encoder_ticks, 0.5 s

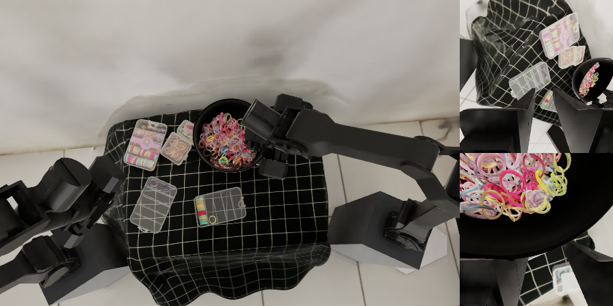R joints -5 103 66 -40 16 -19, 249 -128 38, 35 3 -94, 89 -32 33, 43. L joints 8 49 47 -62 0 -96, 118 237 142, 27 -36 -89, 60 -66 45, 24. Camera -2 6 829, 27 -2 -96, -9 -100 0
1986,3220,2804,1593,2226,1835,43,2141,2601,2583,1347,2046,960,24

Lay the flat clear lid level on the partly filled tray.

1998,3222,2783,1630,2229,1846,44,2141,2601,2583,1347,2046,960,24
